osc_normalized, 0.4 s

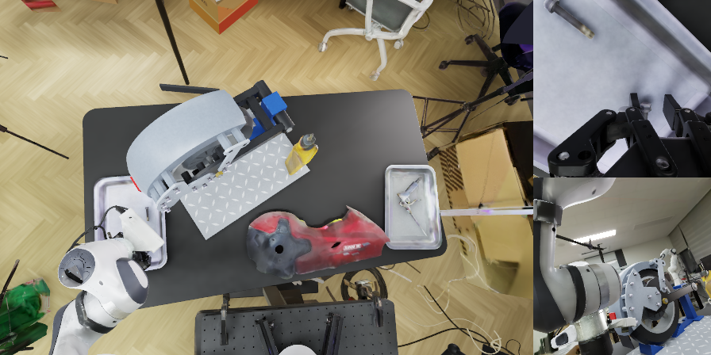R 413 434 21, 1 -1 -100, -80 -60 0, 31. Camera 461 135 904, 15 -15 -98, -13 -98 13

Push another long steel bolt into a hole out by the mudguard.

[0.003, 0.001, -0.004, 0.000, 0.000, 0.000, 0.28]
